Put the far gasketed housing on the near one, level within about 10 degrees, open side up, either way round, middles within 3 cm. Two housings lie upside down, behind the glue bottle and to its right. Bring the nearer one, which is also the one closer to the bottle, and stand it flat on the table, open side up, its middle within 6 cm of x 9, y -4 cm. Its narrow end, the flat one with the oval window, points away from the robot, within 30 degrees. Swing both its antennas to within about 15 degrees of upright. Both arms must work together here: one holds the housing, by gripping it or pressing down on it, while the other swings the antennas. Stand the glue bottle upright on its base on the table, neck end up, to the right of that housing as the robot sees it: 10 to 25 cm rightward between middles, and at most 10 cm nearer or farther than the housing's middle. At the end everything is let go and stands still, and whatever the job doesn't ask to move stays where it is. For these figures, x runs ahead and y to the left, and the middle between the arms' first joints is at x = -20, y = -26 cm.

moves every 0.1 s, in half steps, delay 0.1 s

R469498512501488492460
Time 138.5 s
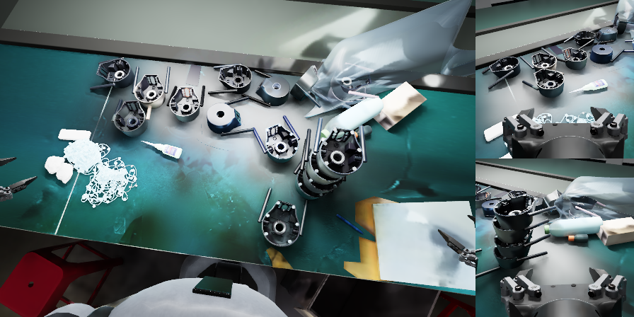C570 R634652265470558575592497539090e601626142 L357651301548560564579502439090e361625173

R441498524502474484460
R406498537501460476460e524456511
R389498544500454470469e530444516
R375498548500448468481
R373498548501446465491
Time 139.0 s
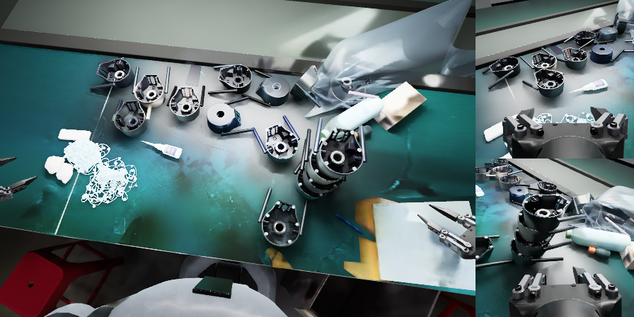C570 R615651272461564566575480564036e605619145 L357651301548560564579502439090e361625173

R371498548501446465500
R371496548501446465500e552450569
R372496550501444465500e554446585
R373498548501444465500
R373496548501446465500
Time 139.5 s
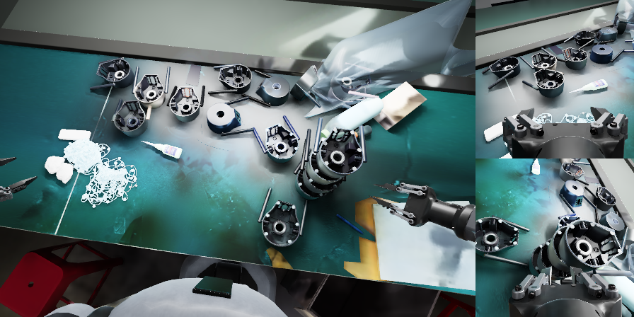C570 R584651285455577546528463589031e617609163 L357651301548560564579502439090e361625173

R373496548501446465500
R378500549501444465500
R384502550501444464500
R399518558501444462500
R410530567501444462500
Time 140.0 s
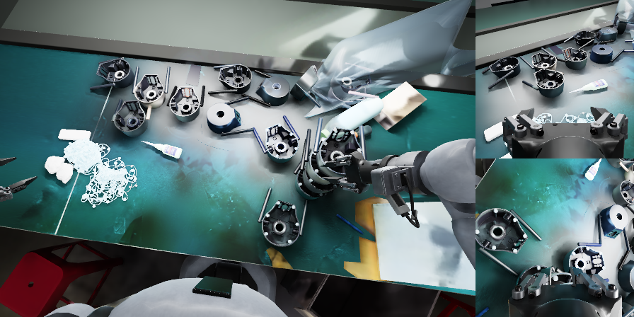C570 R554651298465590527470462588031e624597202 L357651301548560564579502439090e361625173

R429554572498444460500
R440568577498444458500
R449576580496446458500e411438660
R450576580496444458500e391436648
R460574586498444454500
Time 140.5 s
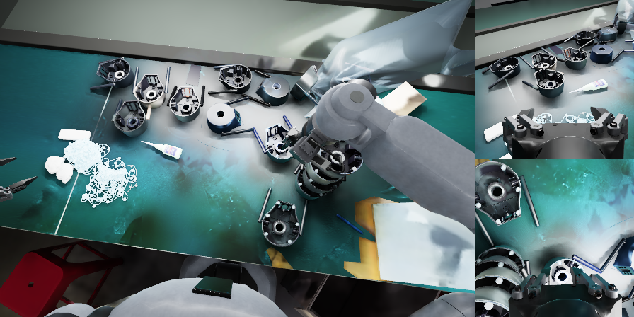C570 R537666316489598514420483558031e609584245 L357651301548560564579502439090e361625173

R453574585498446456500
R453574581498448458500e356478609
R456572579498450460500e351480589
R471556571501458464500
R476546558500466472500
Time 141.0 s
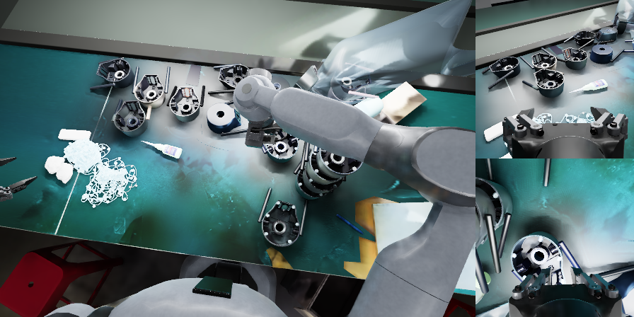C570 R525684337520597516402518512031e576578274 L357651301548560564579502439090e361625173

R488528530498482486500
R495510511e477496507
R505500503e492488499
hold
hold
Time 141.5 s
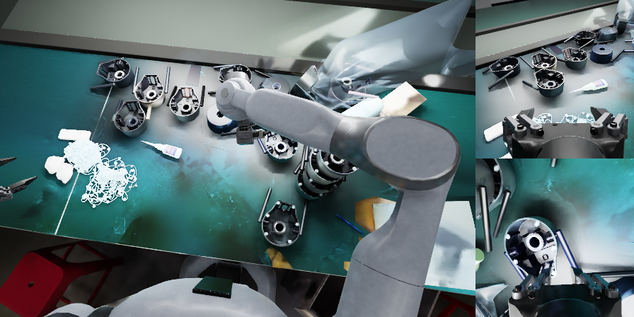C570 R523688343527595518404527501031e565580279 L357651301548560564579502439090e361625173

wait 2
R506520503
R515540506500502500500
R525560509
R528564510
R526560511
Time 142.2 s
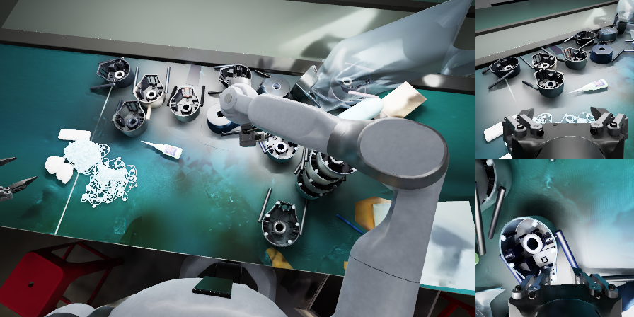C570 R525696344527595518404527501031e565583280 L357651301548560564579502439090e361625173

R523554509
R517540508
R513530504
R507514505502502498469
R504506501500502498469
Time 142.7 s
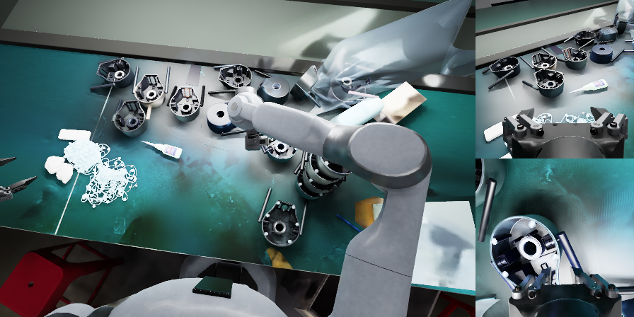C570 R529706346527595517404527502025e565590281 L357651301548560564579502439090e361625173

R502502500500500500480
R502502500500500500494
R502502500500500500494
R502502500500500500494
R503492508500510500494
R502482516500522500494
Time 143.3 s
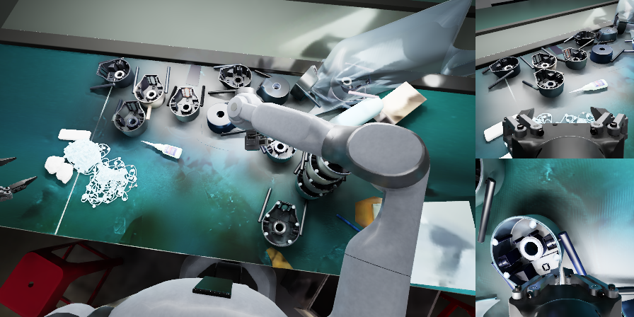C570 R529707346528595517404528503006e564590281 L357651301548560564579502439090e361625173

R498466529502528500494
R493456537502528500494
R493456537502524500494
R493458535502518500494
R497474521502510500494
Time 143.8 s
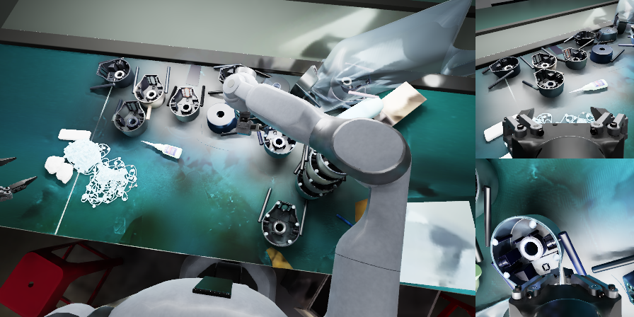C570 R529699351531594510407528524006e558590283 L357651301548560564579502439090e361625173

R499488510
R501496504
R501496504
R500496502
hold
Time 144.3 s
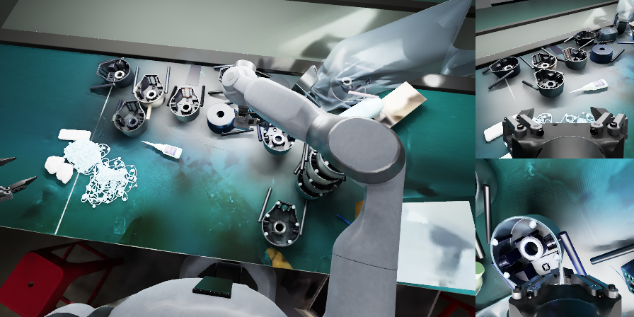C570 R529697353531594510408528527006e557590283 L357651301548560564579502439090e361625173

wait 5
R492488471499508506494
R482478442500518512494
R476464414500524516494
R469460395499528520494e558436468
R463456382499530522494e559430459
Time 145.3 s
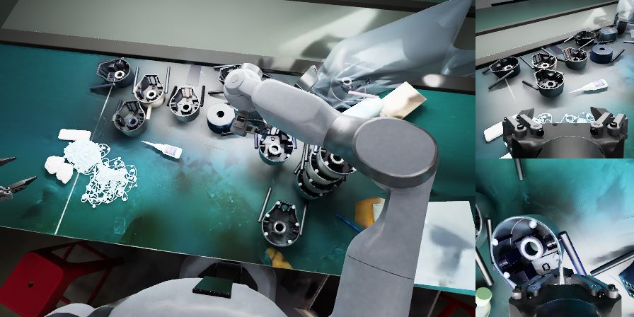C570 R524692340523597505411519541006e566584280 L357651301548560564579502439090e361625173

R469454381501532520494
R467458375499532520494
R462456374499532522494
R469460377499530520494e555452446
R477464380498526516494e549454445
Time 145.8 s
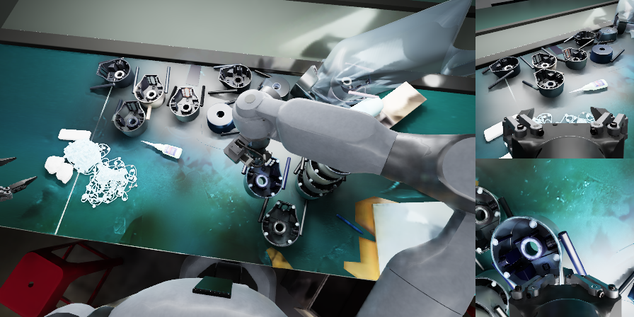C570 R515681309505600501426503568006e582572268 L357651301548560564579502439090e361625173

R511486393496516499494
R535506402492508489494
R563528417489498477494
R583540428485492468494e464462503
R579542447485490468494e447456511
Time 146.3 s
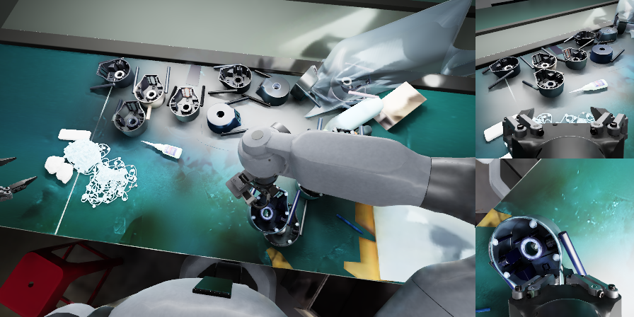C570 R522681285512599494434512574006e587565261 L357651301548560564579502439090e361625173

R571536458488490473494
R541522478494496485494
R515508490e488492502
Re494492499
hold
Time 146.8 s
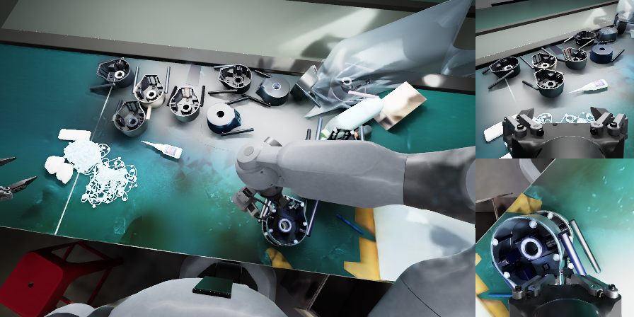C570 R533686278528595489433527569006e579560263 L357651301548560564579502439090e361625173

hold
hold
R498512500
R496520501500500502494
R498524500
R500526502e483496508
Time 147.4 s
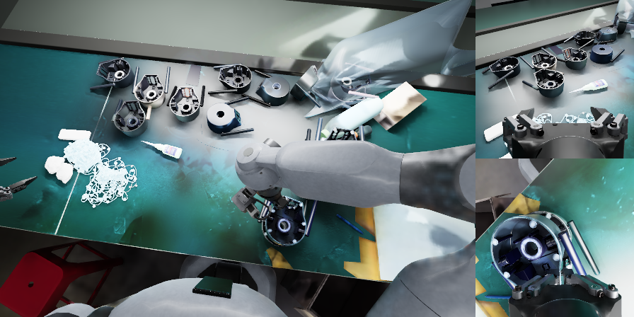C570 R533688278527596489433527569006e579560264 L357651301548560564579502439090e361625173

R500522502e481492507
R502514502500502500494
R502508502
R502504500
hold
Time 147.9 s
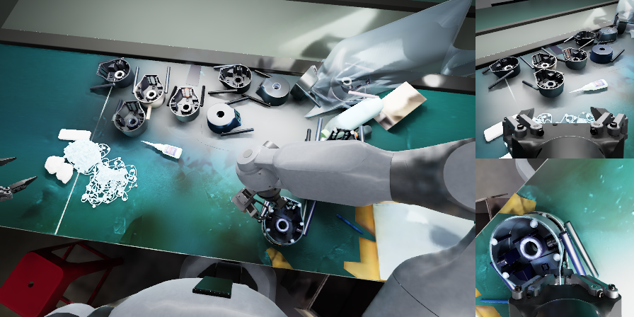C570 R532692279526596489433526570006e576560266 L357651301548560564579502439090e361625173

hold
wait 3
R502502500500500500524 L526508513499510510470
R502502500500500500524 L552516525500520518470
R500500500500500500520 L588524540500532528478
R498500500500498500506 L601532545498536533495e468454545
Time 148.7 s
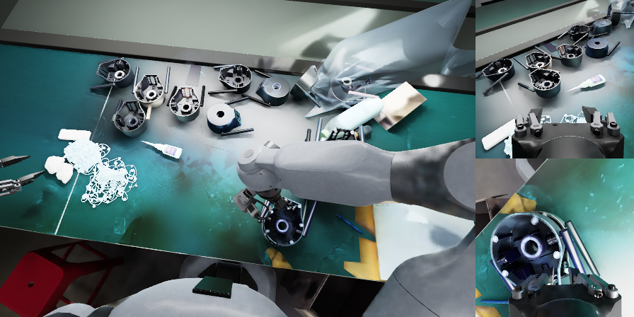C570 R533692278526596489434526570026e577560265 L364653305548564560573509433063e359623177

R494488503 L616534549499540536500e462446562
R492478503 L616540547497542539500
R487460508e488466484 L620536548497544539500
R485450508e485458480 L618536550497544537500
R486440514 L616536549497542537500
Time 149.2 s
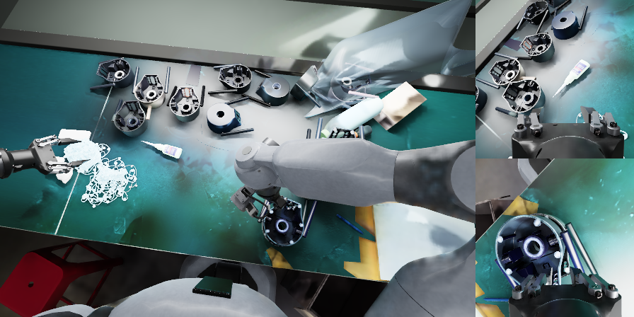C570 R531687278526596488433527569029e576557264 L391662318541580544539528412060e351611196

R484436512 L616538547499542538500
R482440513 L616536549499542538500
R484446512 L616538547497542539500
R489470508e481468482 L614536549497542539500
R495488505e480474487 L612538549497540537500
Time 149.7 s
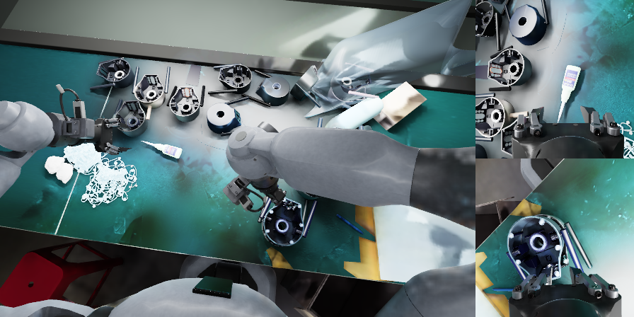C570 R528674280526596489433527569029e574550259 L419671331524592531494533406060e351599232

R503498504 L608538552499540536500
L606538552499540538500
L608538552497540539500
L608536552497540539500
Re489486493 L604536554499540538500
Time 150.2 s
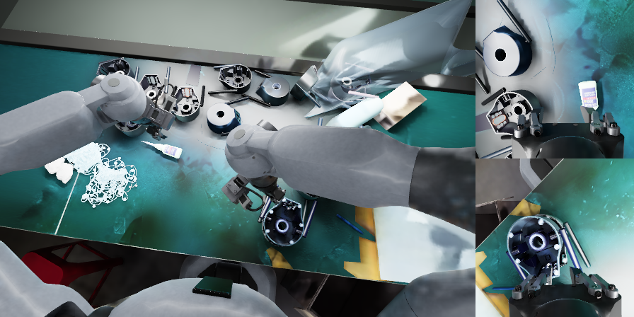C570 R528673281526596489433526569029e572547258 L447680344502597525451522416060e374589272

Re487486494 L605536556499540538500
L600536555499538538500
L598534553499534536500e675486567
L581528545500528530500e651490544
L562520542502524526500
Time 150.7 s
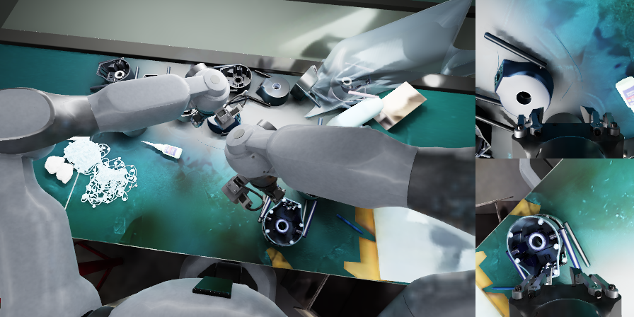C570 R528673281526596489433526569029e570546257 L474688356479594527421500438060e412585295

L528510526502512514500
L507506509
L493500505
L496500503
hold
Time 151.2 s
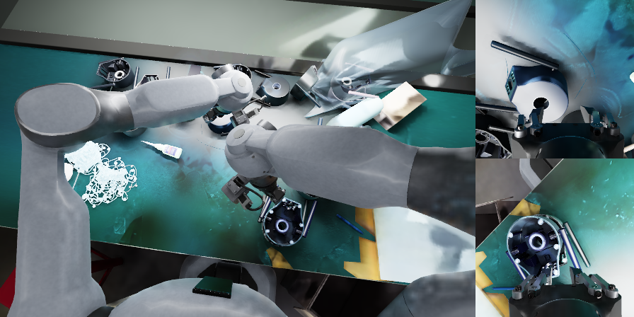C570 R528673281526596489433526570029e570545257 L480690360474592530417494445060e426586298

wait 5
L497518506500502500500
L494536515500504500500
L488554518498506500500
L489560520498506500500
L490554516
L492548513
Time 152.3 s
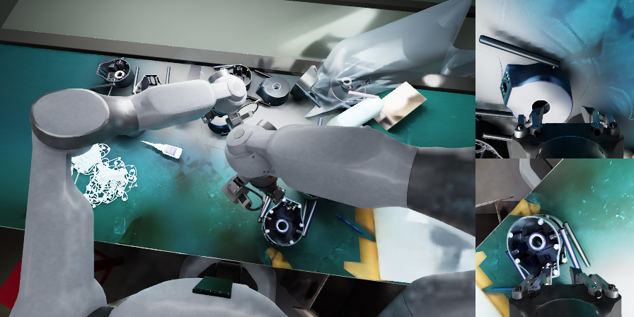C570 R528673281526596489433526570029e570545257 L477700365475592530415494448060e426591299

L495534509
L497528505
L502514502500502500460
L504506499500502502460
L504500497500502502460
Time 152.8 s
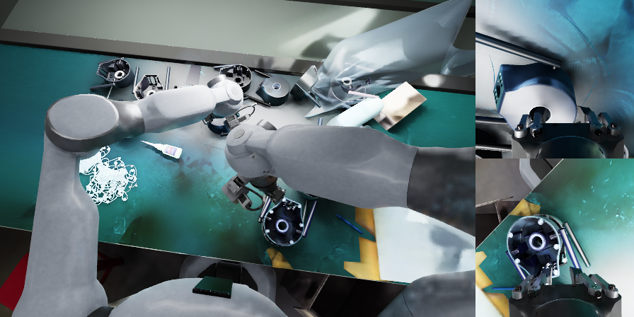C570 R528673281526596489433526570029e570545257 L476707367475592531415494448048e427596300

L504500497500502500460
L504502497500500500460
L504502497500500500460
L503490494
L503478492
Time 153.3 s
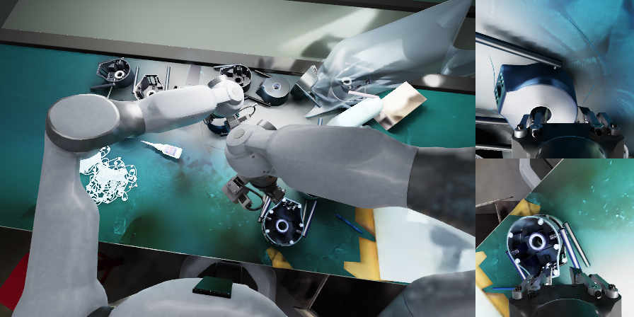C570 R528673281526596489433526570029e570545257 L476707366475592531414494449046e427595300

L501462490
L499448490
L500450488
L502454488
L501472492
